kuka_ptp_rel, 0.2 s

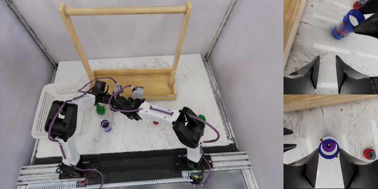R joints 54 108 81 -44 38 59, 299 -22 93, 64 -15 -75, -20 -98 2, 39. L joints -18 114 67 -15 58 37, 340 59 56, -2 -89 -46, -93 -15 33, 30. Camera -105 -36 965, 50 -2 -87, -6 -100 -1

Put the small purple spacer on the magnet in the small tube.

R: GRIP(29.1)
L: GRIP(30.8)
